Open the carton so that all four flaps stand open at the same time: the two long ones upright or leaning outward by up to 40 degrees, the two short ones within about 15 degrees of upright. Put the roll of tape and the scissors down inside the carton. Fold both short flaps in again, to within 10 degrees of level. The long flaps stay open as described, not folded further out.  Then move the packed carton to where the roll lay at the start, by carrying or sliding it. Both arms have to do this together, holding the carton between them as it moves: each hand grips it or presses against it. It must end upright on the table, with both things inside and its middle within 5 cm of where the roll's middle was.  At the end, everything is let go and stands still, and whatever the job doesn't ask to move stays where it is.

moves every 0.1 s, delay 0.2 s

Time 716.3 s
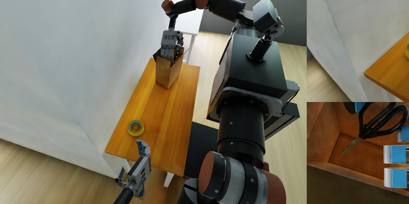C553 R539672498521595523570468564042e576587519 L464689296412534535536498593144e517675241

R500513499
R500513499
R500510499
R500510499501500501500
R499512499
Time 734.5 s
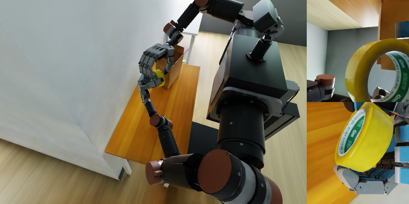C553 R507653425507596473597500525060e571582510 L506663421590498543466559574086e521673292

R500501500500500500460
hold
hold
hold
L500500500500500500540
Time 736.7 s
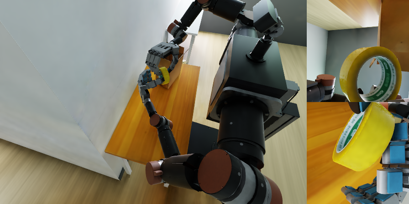C553 R515652428507596473597500525023e575580515 L506663421590498543466559574139e521673292

R503493502
R503493502
R503494502
R502494501
R502495501
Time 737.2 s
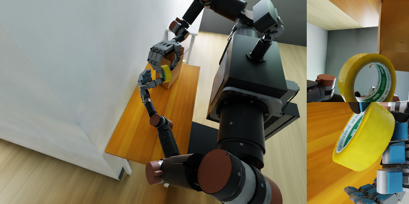C553 R517649430507596473597500525023e578577516 L506663421590498543466559574139e521673292

R502496501
R501496501
R501496501
R501496501
R501497501
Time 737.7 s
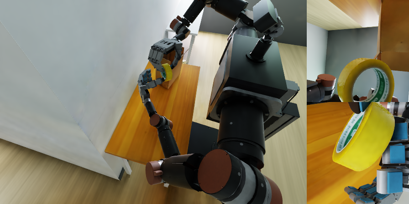C553 R518647430507596473597500525023e579575517 L506663421590498543466559574139e521673292

R501497500
R501497500
R501498501
R501498501
R501498500
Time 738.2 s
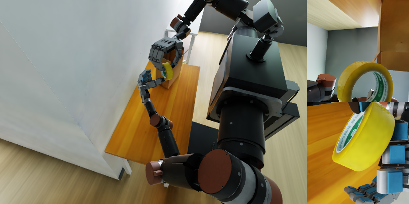C553 R519645431507596473597500525023e580574517 L506663421590498543466559574139e521673292

R501498500
R501497501
R501497501
R501498500
R501498500
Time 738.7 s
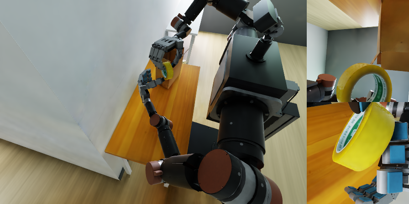C553 R520644431507596473597500525023e581573518 L506663421590498543466559574139e521673292

R500498501
R500498501
hold
hold
hold
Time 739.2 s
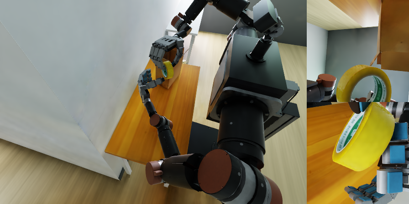C553 R520643431507596473597500525023e582572518 L506663421590498543466559574139e521673292

hold
R499498501500499501500e500500500
R496493505500497504500e501499500
R493486511500494508500e502497500
R492482517501491510500e503496500
R495482523503488511500e504495500
R500483529506486511500e505494500
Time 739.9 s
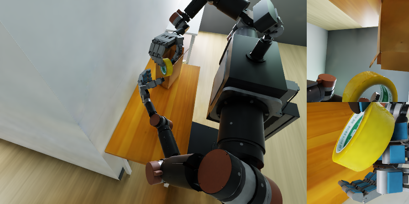C553 R518639435501596473594508533023e583571518 L506663421590498543466559574139e521673292

R506488537510485508500e506493500
R511493546513484505500e506493499
R515497555516485502500e505493499
R519500562518487498500e506493500
R521499566519491494500e506494500
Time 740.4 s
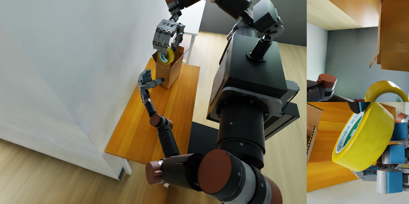C553 R522632455494599489578511561023e585568518 L506663421590498543466559574139e521673292

R522497565520495492500e506493500
R521495561518498491500e505494499
R519493551514500491500e503497500
R516494538511501493500e503497500
R509495521506501497500e502497499
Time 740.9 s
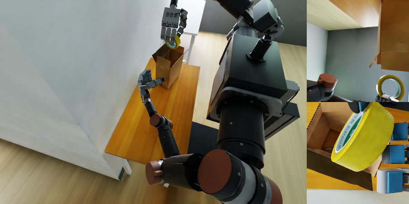C553 R536630493511596526568474568023e588564517 L506663421590498543466559574139e521673292

R502498507e501499500
hold
hold
hold
hold
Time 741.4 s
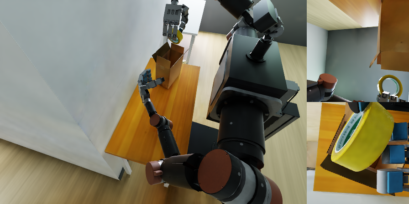C553 R538629498513594531568468566023e589564518 L506663421590498543466559574139e521673292

R501506500 L500502501500500502500
R501512500 L501503501499501504500
R501513500 L502503500499501504500
R501513500e494503494 L502503500499500504500
R501514500e493504493 L501503501499500504500
R501514501 L502503501499501505500
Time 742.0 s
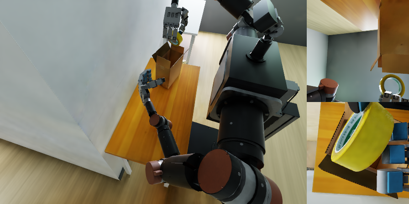C553 R538634498513594531568469566023e589565518 L507664422591503542464558573139e521673292

R501513499 L502503501499501504500
R501511499 L501502500499501503500
R500511500 L501502500499501504500
R500513500 L502503501499501505500
R501514500 L502503501499500505500
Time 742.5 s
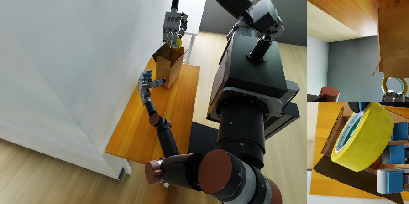C553 R538641498513594531568468566023e586566517 L508665422591511540461556573139e520673292

R501514500 L502503501499500505500
R500514500e493506497 L502503501499501504500
R500513500500499499500e493506497 L502503500498501504500
R501514500 L502503500498501505500
R500514499 L502503501499501505500
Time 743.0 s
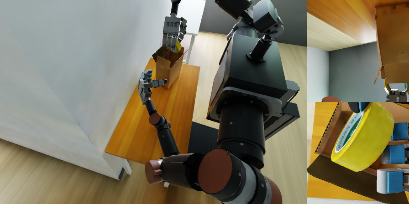C553 R538648498513594531568468566023e584569517 L509667422590521539456554572140e520673293

R501513500 L502503501499501505500
R501513500 L502504501499501505500
R500514500 L502504501499501505500
R500514500 L502503500499501505500
R501513499 L502503500499501505500
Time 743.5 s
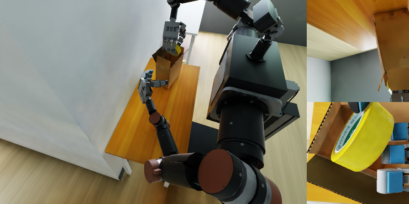C553 R538656498513594532567468567023e582573518 L510669423588530537453551572140e519672293

R501511499 L501503501499500504500
R500511500 L502503501498500505500
R500513500 L503504501498501506500
R500514500 L502504501499502506500
R500514500 L502504501499501506500
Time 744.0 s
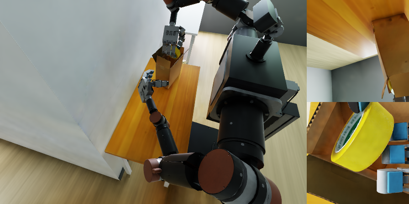C553 R538663498513594532567468567023e580577519 L511671423585540534449548571140e519671293

R500513500 L502504501498501506500
R500509500 L502502500499501504500
R500509500 L502503500499501505500
R500512500 L503505501498501507500
R500514499 L503505501498501507500
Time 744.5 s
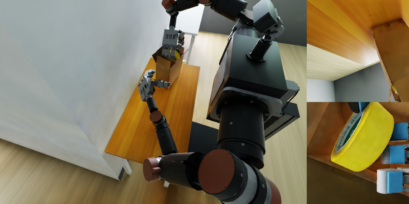C553 R538669498514594532567468567023e578581519 L513673424581550531445544571140e518671294

R499514499 L503504501498501507500
R500511500 L502504501499501506500
R500511499 L503504501499501507500
R499513499 L503505501498501508500
R499514498 L504505501497502508500
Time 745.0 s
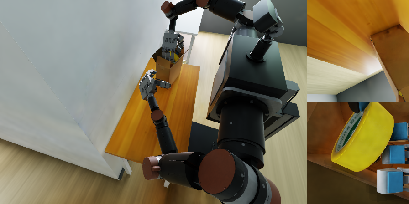C553 R538676498514594532567468567023e576585520 L514675424574561528441539571140e517670294

R500514498 L504506501498502508500
R500513499500500500505 L503506501498501509500
R499513499500500500505 L503506502497501509500e494495501
R499514498 L505506502498502509500
R500511498 L503504501498501507500
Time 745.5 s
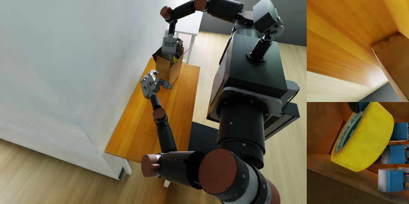C553 R538684497514594532567468567025e574590520 L516679425563574523437532570140e516669295

R500511499 L503505501498501508500e493494501
R499513500 L505507501498502511500
R499513499 L504508501497502512500
R500513499 L505508502496503513500
R500514499 L506510502496503514500
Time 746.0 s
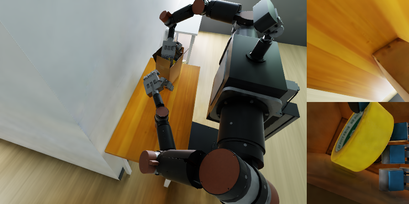C553 R537691497514594532567468567025e572596519 L519683425548586517434523571140e513665296

R500510499 L505506501498502510500e498495504
R500509500 L505507502497502511500
R500512500 L506510502496502515500
R500508499 L505505501498502509500
R500502499500500500524 L502501501
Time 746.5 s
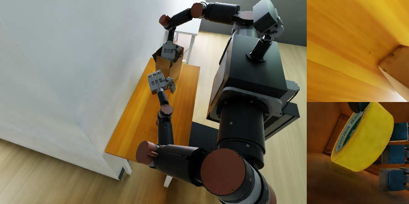C553 R537697497514594532567468567025e571600519 L521688426524597509432511573140e510661299

R500500500500500500524
R500500500500500500508
hold
hold
hold
